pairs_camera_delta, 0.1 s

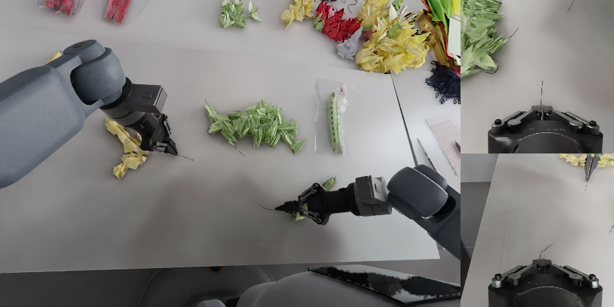R 118 136 726, -80 22 56, 0 -93 36, 0. L -138 -2 741, 29 44 85, -22 89 -39, 4. Camera 715, 22 -35 -91

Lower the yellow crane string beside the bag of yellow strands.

R: position x=+0 y=+0 z=+0 rotation rx=+0.1 ry=+0.0 rz=+0.0 grip=-1 | L: position x=-1 y=+2 z=+2 rotation rx=-0.1 ry=-0.1 rz=+0.0 grip=-4
